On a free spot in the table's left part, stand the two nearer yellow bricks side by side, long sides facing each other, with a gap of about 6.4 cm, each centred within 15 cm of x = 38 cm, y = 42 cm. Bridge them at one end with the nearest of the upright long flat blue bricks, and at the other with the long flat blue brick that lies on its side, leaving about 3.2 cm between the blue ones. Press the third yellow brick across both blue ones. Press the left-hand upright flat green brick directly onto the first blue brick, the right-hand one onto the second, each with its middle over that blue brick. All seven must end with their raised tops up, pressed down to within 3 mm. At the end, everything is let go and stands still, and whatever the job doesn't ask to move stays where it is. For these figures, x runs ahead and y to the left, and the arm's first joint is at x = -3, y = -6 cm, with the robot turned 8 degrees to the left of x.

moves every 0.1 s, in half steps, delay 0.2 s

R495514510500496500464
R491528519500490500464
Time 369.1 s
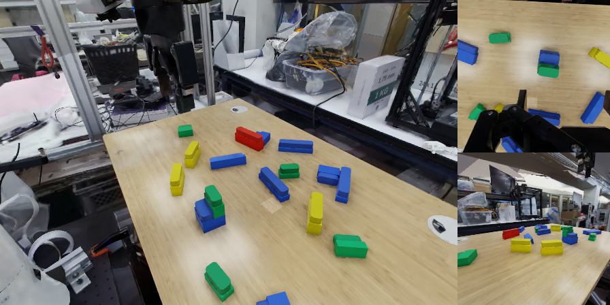C534 R478542351501600500443501582087e379462283

R484548533500482500468
R480562545500474500478
R477572551502468500487
R477576555502466500500
R475576555502464502500
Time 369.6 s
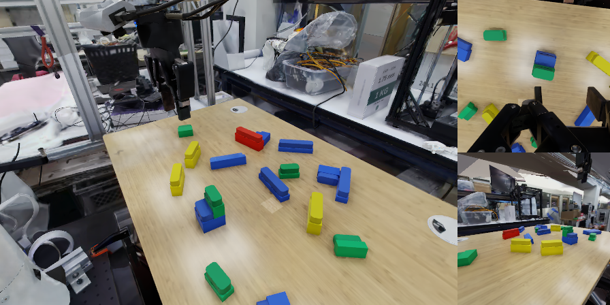C534 R476550355501600499435502576052e382461284

R475574555502462502500
R475574555504458502500
R475574557504458502500
R475574555504456502500
R475574557502456502500
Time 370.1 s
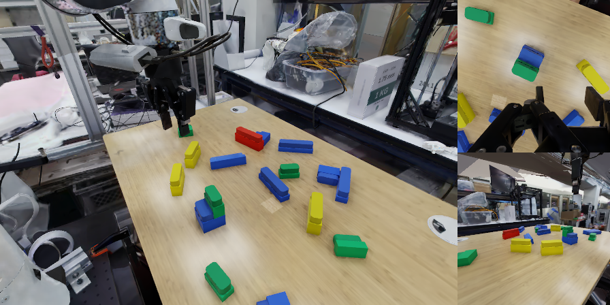C534 R471564365502600499419502558052e388459287

R475574557502456502500
R475574557502456504500
R475576557502456504500
R475576557502458504500
R475576557502460502500
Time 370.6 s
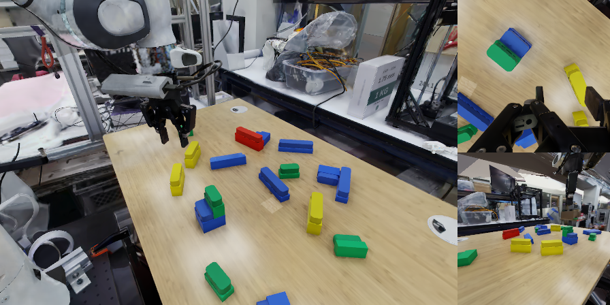C534 R466578374501600499406502533052e397458294

R475576557504460502500
R475576557504462502500
R477572555502464504500
R482554543502474504500
R488546541502480502500
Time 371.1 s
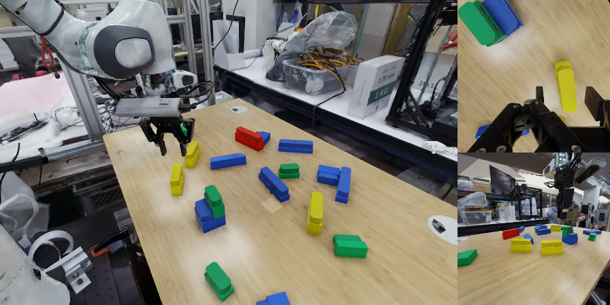C534 R461592383501600499400501510052e406457304

R492536540502484502500
R494532538502486502500
R494528536502488500500
R496524532502490500500
R497520528502492500500
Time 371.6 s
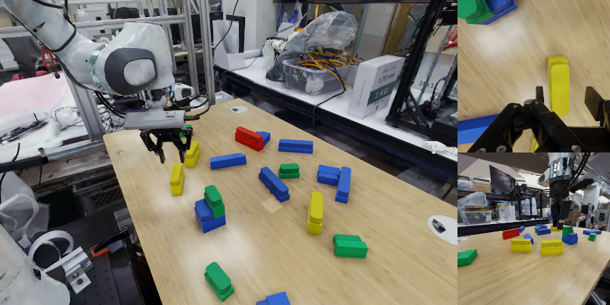C534 R459600388500600499400500500052e411458312

R499516526502492500500
R501514524502492500500
R501514524502492500500
R501512522502492500500
R501508520502494498500
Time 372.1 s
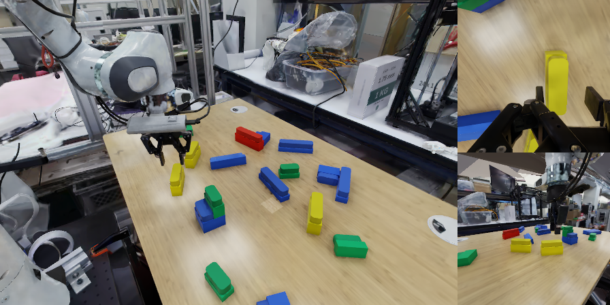C534 R457604390499600500400499497052e414459316

R503504516
R505500514
R507498512
R507496512
R505498510
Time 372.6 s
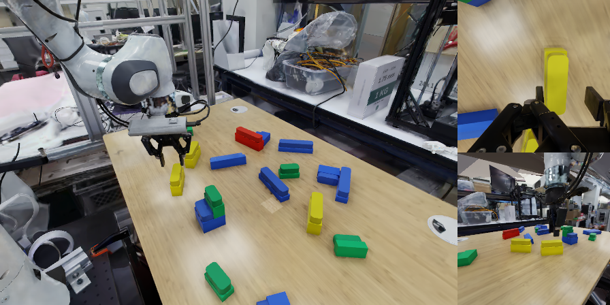C534 R457605392499600500400499496052e415460318

R502500506
hold
hold
hold
hold
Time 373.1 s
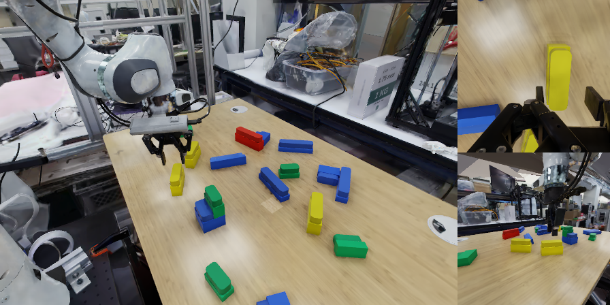C534 R457605393500600500400500494052e415460319

R500512498
R500526498
R500544498
R498556498
R498548496
R500544496
R502536496
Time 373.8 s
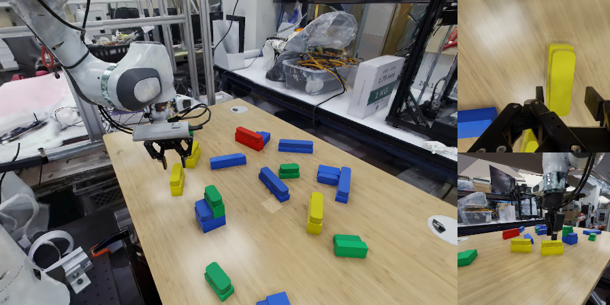C534 R457611393500600501400500492052e418462322

R504532498
R504528498
R506524498
R506522498
R508520498
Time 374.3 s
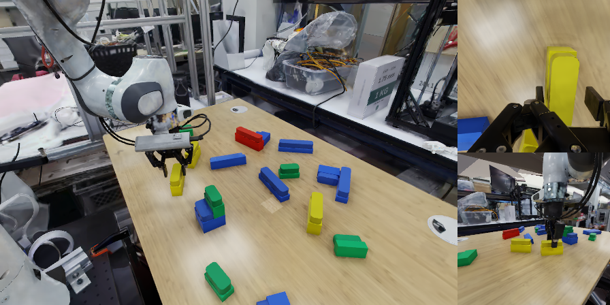C534 R456617393500600501400500492052e422464327

R508520498
R506516498
R506512498
R506506498
R506502498
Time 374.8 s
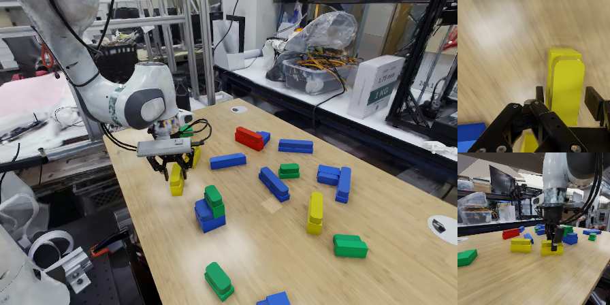C534 R457621393500600501400500492052e424466329

R506500496
R506498496
R504498496
hold
hold
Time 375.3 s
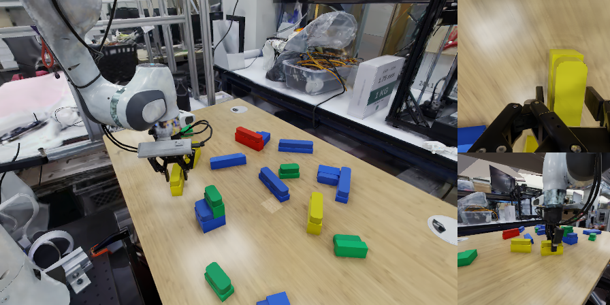C534 R457621393500600500400500494052e424466330

hold
hold
hold
hold
R500498498500500500460
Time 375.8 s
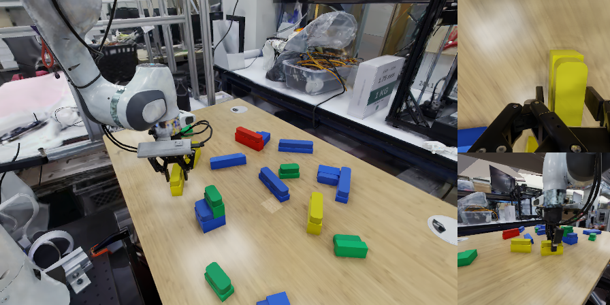C534 R457621393500600500400500494052e424466330

R500498498500500500460
R500498498500500500460
R500498498500500500461
R500498498500500500468
R500498498500500500468
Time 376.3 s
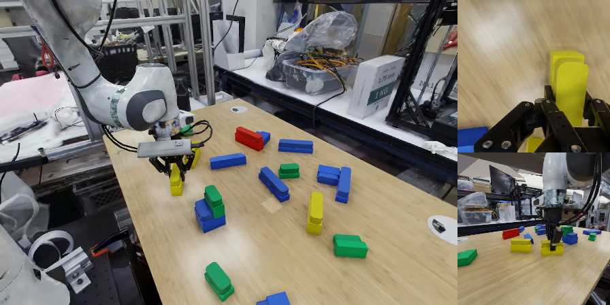C534 R457621393500600500400500494031e424466330

R498498498500500500468
R498498498
R498498498
R498498498
R498498498
R493482488
R487464479500502500490
R485440483500514502490
R483420491498524502490
R481410513498534502490
R476408531500538502490
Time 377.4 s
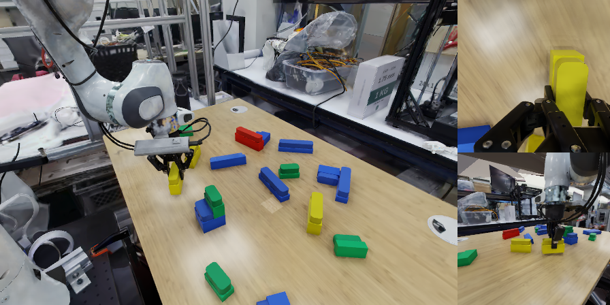C534 R457616391501600500400501499031e421464326

R467422554500544504490
R462438570500546506490
R458462584498550506490
R459480590498552506490
R459500594498554506490
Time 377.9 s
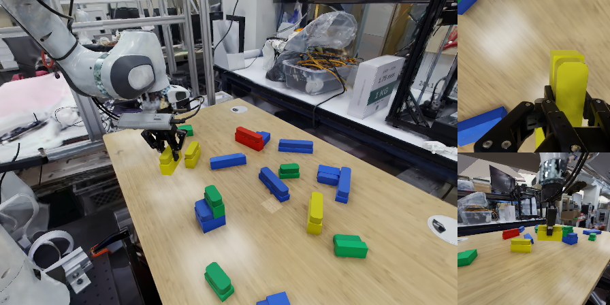C534 R453601400503600502403502525031e414460319

R461516596496552506490
R461528594494552506490
R463536594494552506490
R465542594494552506490
R465544592494552506490
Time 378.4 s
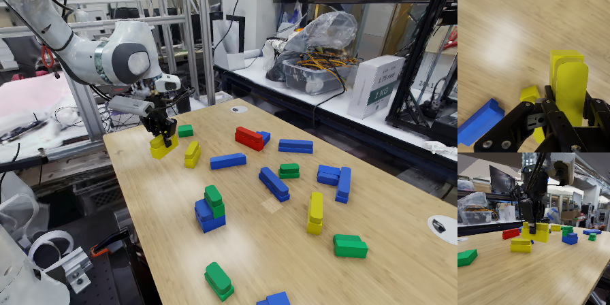C534 R445600415502600503417500556031e415462325

R465548592494550504490
R465550590494548504490
R467556588494546504490
R470558584494542504490
R483550563494530502490
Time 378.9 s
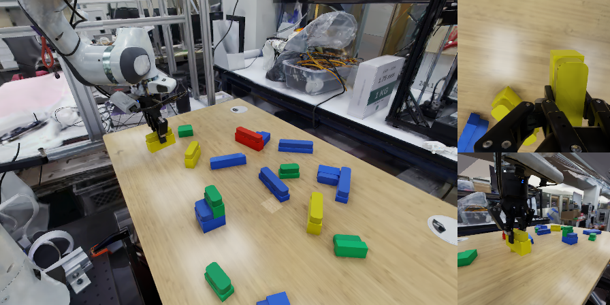C534 R438605430501600503439498579031e417468336

R489554551492524502490
R492554542492522502490
R492554538494520502490
R494548532494514500490
R497546524494508500490
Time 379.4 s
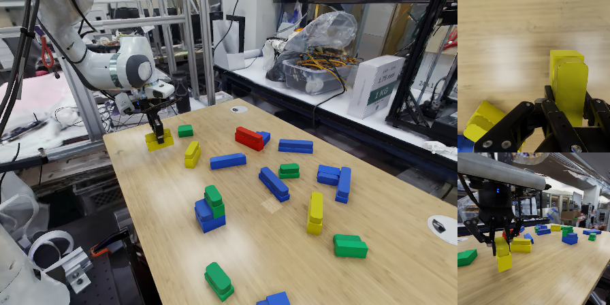C534 R434611438500600503454498589031e418473345

R499544518496504500490
R501542514
R503540512
R503540514
R503538514
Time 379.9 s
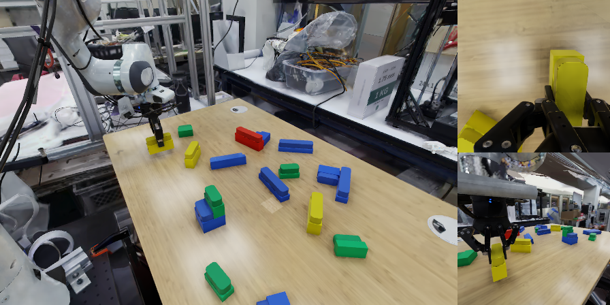C534 R433616440500600501457499590031e419477349

R501536514
R501532512
R501526512
R501524514
R503522514
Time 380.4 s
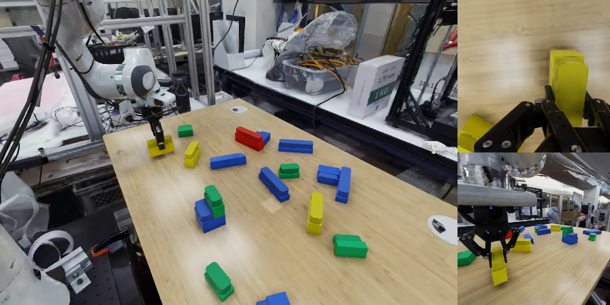C534 R433619440500600501457499590031e419478351

R503522514
R503522512
R501520510
R500516508
R500508506
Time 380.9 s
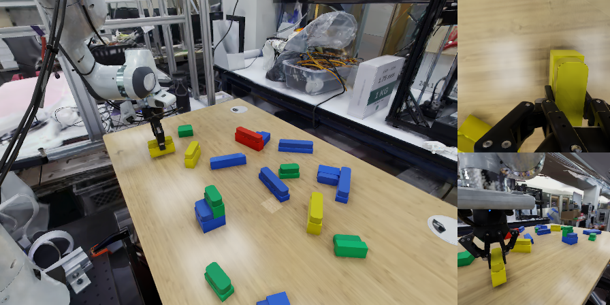C534 R434621441500600501457499590031e420479352

hold
R500504498
R500504496
R498504494
R500502496498500500528
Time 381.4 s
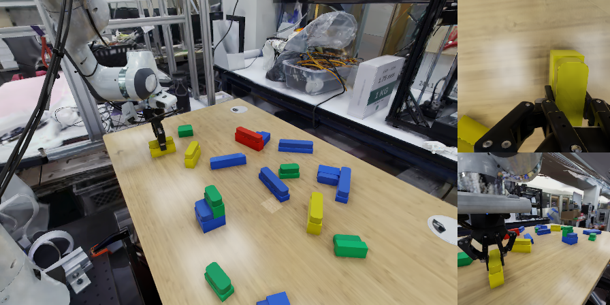C534 R434621442500600501457499590031e420480353

R500500498498500500528
R497482486498500500528
R495460474498500500521
R499430474500492500512
R503406472500482500500
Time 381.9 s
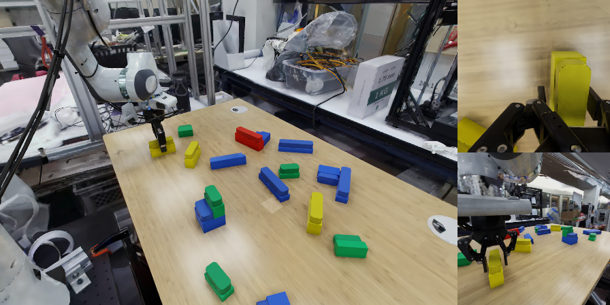C534 R434622442500600501457500590057e420480353

R518402463498466500500
R532406454498454502500
R543428450498448502500
R549446447498444504500
R549462449496442504500
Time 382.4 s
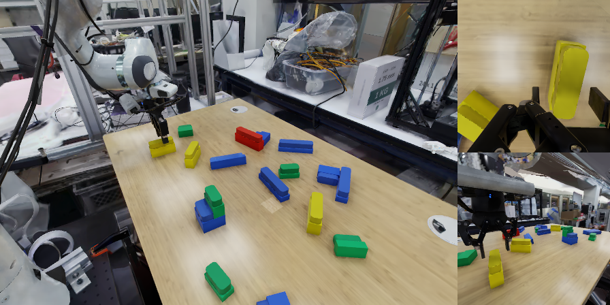C534 R438610441502600501442500581060e420476348

R546470452496440504500
R544474456498440502500
R542474458498440502500
R546474460498440502500
R548474459498440502500
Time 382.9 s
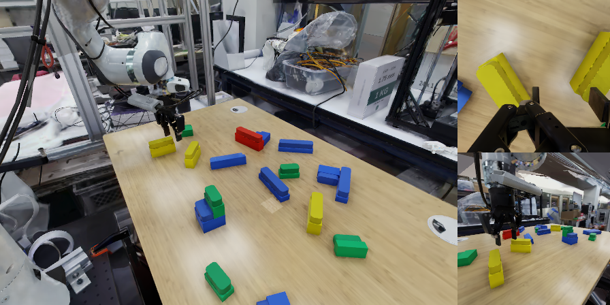C534 R450608436501600501418500557060e424474344

R548474459498446502500
R542476462498452502500
R534476464498460502500
R522476471500466502500
R515476473500474502500
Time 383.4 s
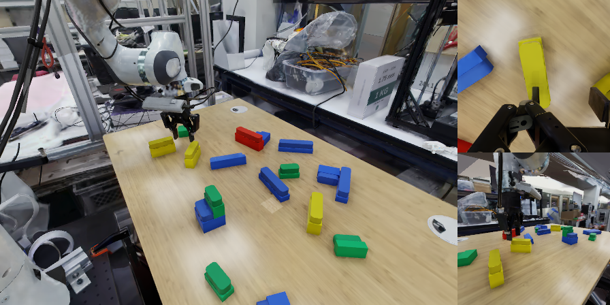C534 R460608432500600500405500531060e428474342

R511476475500482502500
R509476476500486500500
R509478476500488500500
R511478473500488500500
R511478473500488502500
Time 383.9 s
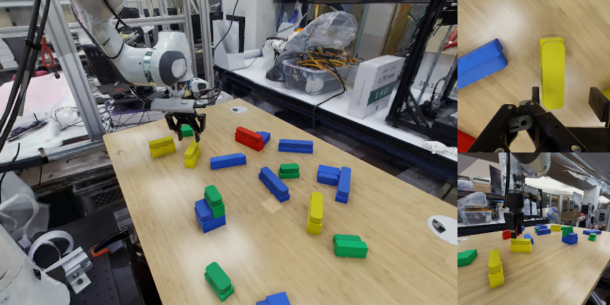C534 R464608430500600500403500522060e430474341

R505478476500490502500
R499478478500492502500
R493478482500492502500
R491478482500492502500
R491478482500494502500
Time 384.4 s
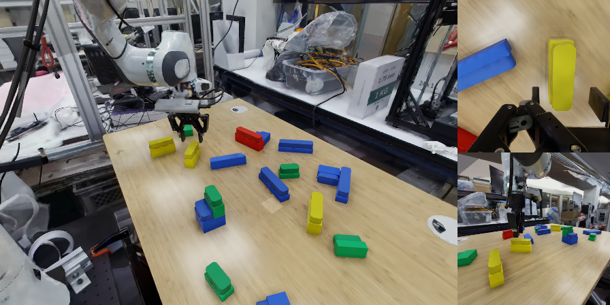C534 R466608429500600500402500520060e430473340

R493478482
R495482486
R495488490
R496494496
R496500500
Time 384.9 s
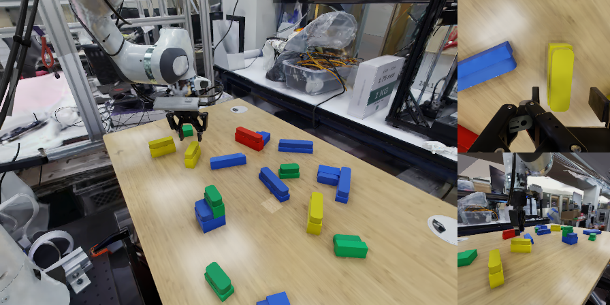C534 R466605427500600500402500517060e429472338

R496504504
R498504504
R500504506
R500504504
R500504504
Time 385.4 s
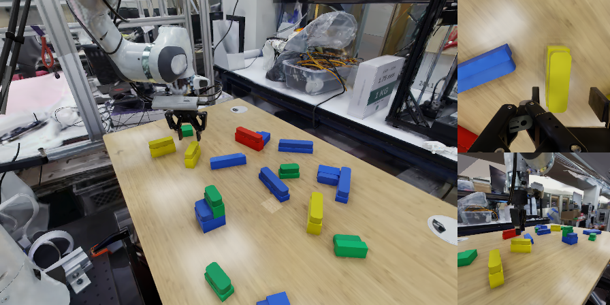C534 R465605427500600500402500518060e429471337

R500504504
R502504504
R502504504
R502504504
R502504504
R502502506
R502502506
R502500506
R502500506
R502500504
hold
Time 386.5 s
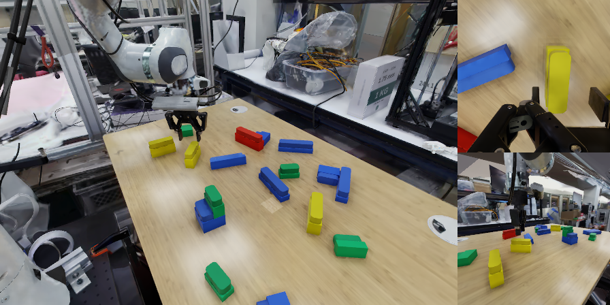C534 R465605427499600500402499518060e429471337

hold
hold
R502518504500500500491
R505536510500500498491
R502552508500500498494
R504558506
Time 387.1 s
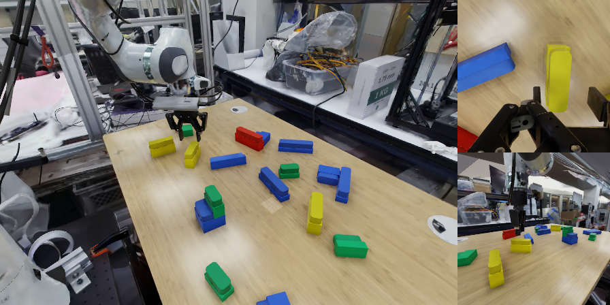C534 R465606427499600500402499518051e430472339

R504554502
R506546502
R508534502
R508526502
R508520502
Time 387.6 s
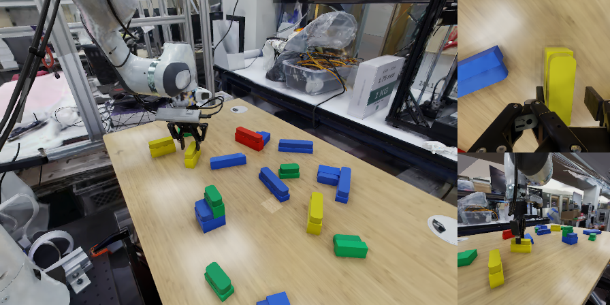C534 R464616427497600500402497518051e433476342

R508520500500500494500
R508520500500500494500
R508520500500502494500
R508514502500502494500
R508508502500502494500
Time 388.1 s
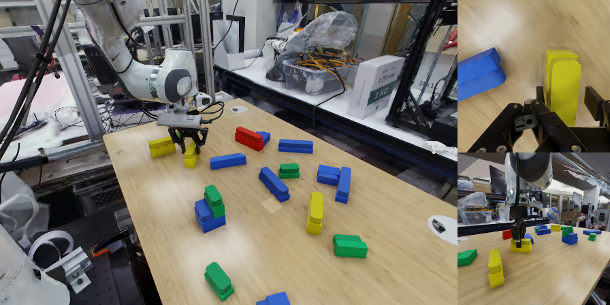C534 R464620427497600500402497517051e434478344

R508504502502502494500
R508502502502502494500
R508502502500500494500
R506502500500500494500
R504502500500502494500
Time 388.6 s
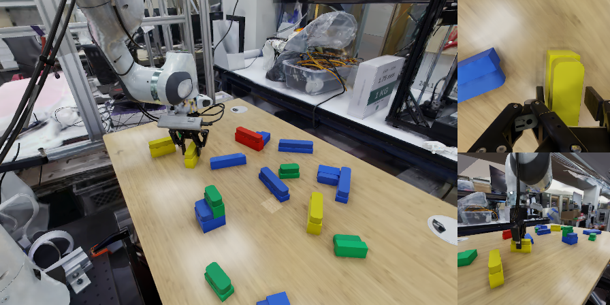C534 R465621427497600500402497517051e434479345

hold
hold
hold
hold
hold
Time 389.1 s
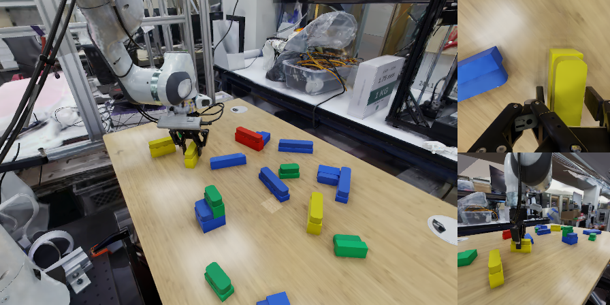C534 R465621428500600500402500518051e434479345

hold
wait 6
R500496500500500500460
R500496500500500500460
R500496500500500500460
R500496500500500500461
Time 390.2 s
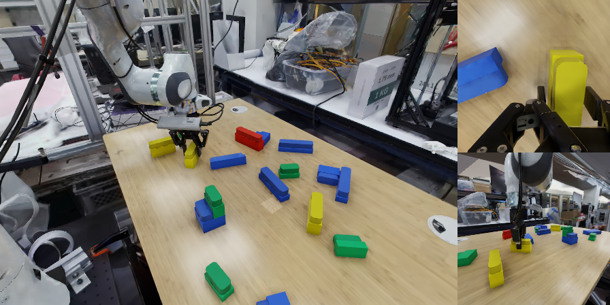C534 R465621427500600500402500518038e434479345

R500496500500500500468
R500496500500500500468
R500496500500500500468
hold
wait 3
R493484486500504500490
